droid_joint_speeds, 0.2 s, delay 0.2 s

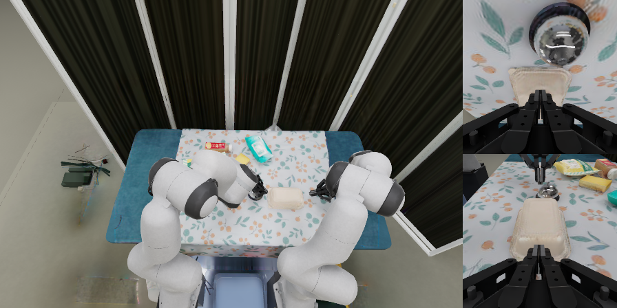R joints -22 33 -16 -117 49 94 155, 428 -369 72, -3 87 -50, 100 3 -1, 1. L joints -16 19 -22 -133 -80 157 -98, 421 -120 83, 2 -62 -79, 100 4 0, 1. Camera -155 23 1248, 56 3 -83, 5 -100 0

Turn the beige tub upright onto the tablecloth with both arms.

[0.03, 0.12, 0.02, -0.01, 0.08, 0.09, -0.08, 1.00, -0.02, 0.21, 0.02, 0.11, -0.08, 0.03, 0.18, 1.00]
